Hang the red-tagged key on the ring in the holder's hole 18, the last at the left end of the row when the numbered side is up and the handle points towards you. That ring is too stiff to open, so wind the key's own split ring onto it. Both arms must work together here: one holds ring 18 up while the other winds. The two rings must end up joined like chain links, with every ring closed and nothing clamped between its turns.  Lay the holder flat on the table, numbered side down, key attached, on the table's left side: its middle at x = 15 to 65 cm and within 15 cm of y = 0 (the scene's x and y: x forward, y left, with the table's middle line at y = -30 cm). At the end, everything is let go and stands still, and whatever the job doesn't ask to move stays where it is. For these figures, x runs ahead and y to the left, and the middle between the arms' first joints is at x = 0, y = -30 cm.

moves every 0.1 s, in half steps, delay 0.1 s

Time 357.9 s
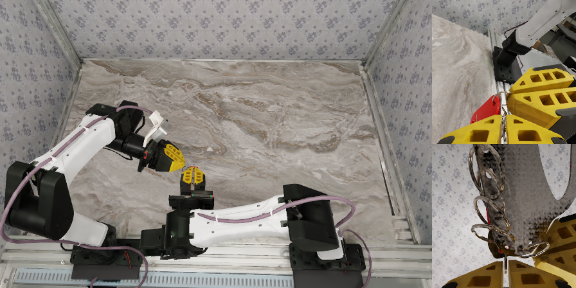C561 R484676330501512599400492502003 L479675331593520470482453413001

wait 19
R497500501
R496500500
R493500501
R491500500
R489500499
R487500500
R488502500
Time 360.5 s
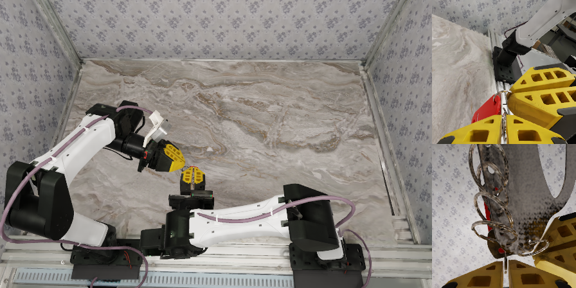C561 R483675330501512599400491502003 L479675331593520470482453413001

R489506499
R491508500
R491508500
R491508500
R491508500
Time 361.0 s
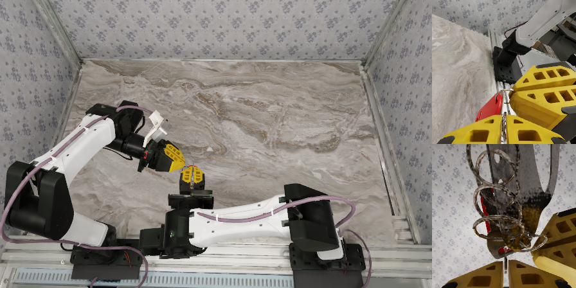C561 R483675330501512599400491502003 L479675331593520470482453413001

R491510500
R494510499
R497506501
hold
hold
